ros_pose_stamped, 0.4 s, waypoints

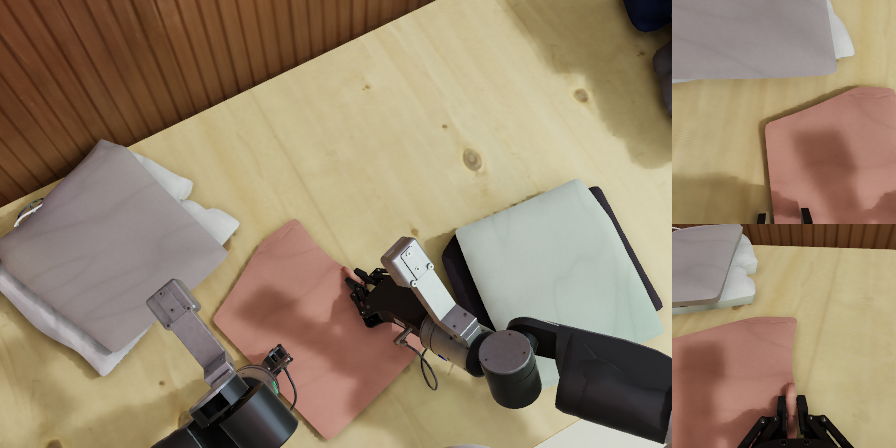R 374 -136 19, 79 31 -52, 30 -95 -12, 10. L 330 27 24, 31 -17 -93, 18 -96 23, 33. Camera 109 41 1092, 31 -17 -94, -48 -88 0
right_pose: {position: {x: 0.3737, y: -0.1361, z: 0.0190}, orientation: {x: -0.866, y: -0.102, z: -0.473, w: 0.125}}
right_gripper: {position: 0.0096}
left_pose: {position: {x: 0.3297, y: 0.0272, z: 0.0241}, orientation: {x: 0.977, y: 0.108, z: 0.149, w: 0.103}}
left_gripper: {position: 0.0334}

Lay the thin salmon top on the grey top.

right_pose: {position: {x: 0.3737, y: -0.1353, z: 0.0193}, orientation: {x: -0.866, y: -0.103, z: -0.473, w: 0.126}}
right_gripper: {position: 0.0000}
left_pose: {position: {x: 0.3274, y: 0.0296, z: 0.0181}, orientation: {x: 0.978, y: 0.111, z: 0.147, w: 0.101}}
left_gripper: {position: 0.0321}
